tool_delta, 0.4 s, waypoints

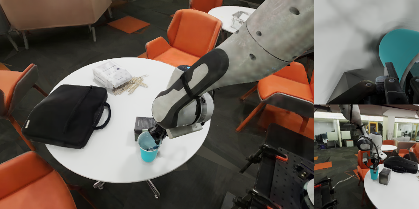R 48 646 422, -19 98 -11, -86 -22 -46, 9. Camera 739, 5 71 70, 100 -7 0

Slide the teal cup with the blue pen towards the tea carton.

R500500500500500500521
